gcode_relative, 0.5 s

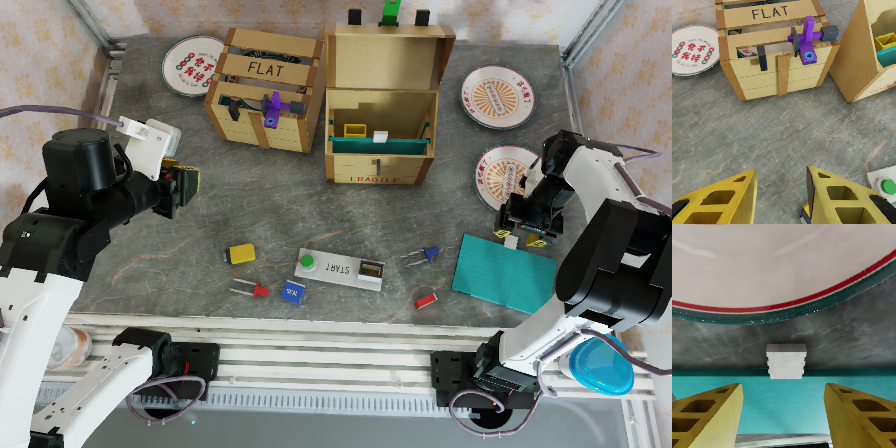R 264 -382 38, -24 7 -97, -28 -96 0, 50. L 293 233 251, 69 -29 -67, -35 -93 4, 30. Camera 10 -29 844, 32 2 -95, 3 -100 -1

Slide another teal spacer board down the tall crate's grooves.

T1 G91 G1 X-7.5 Y-1.4 Z-9.4 A0.5 B1.2 C0.2 S50.3
T2 G91 G1 X0.0 Y0.0 Z0.0 A0.0 B0.0 C0.0 S30.5
